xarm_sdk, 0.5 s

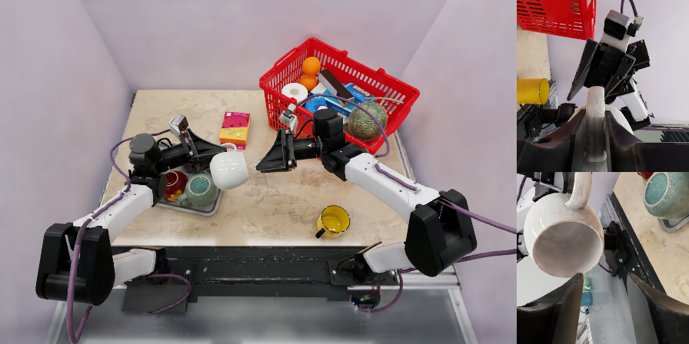R 241 -2 250, 2 97 -24, 35 -23 -91, 46. L 275 108 270, 42 -91 -2, 3 0 100, 18. Camera -108 11 855, 48 0 -88, 0 -100 0
right.set_servo_cartesian([241.0, -2.2, 250.2, -104.8, -20.4, 4.1])
right.set_gripper_position(450)
left.set_servo_cartesian([274.9, 107.6, 270.5, 91.0, 1.6, 24.8])
left.set_gripper_position(174)

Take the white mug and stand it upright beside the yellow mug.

right.set_servo_cartesian([243.9, 41.5, 245.7, -104.3, -21.8, 5.4])
right.set_gripper_position(451)
left.set_gripper_position(0)
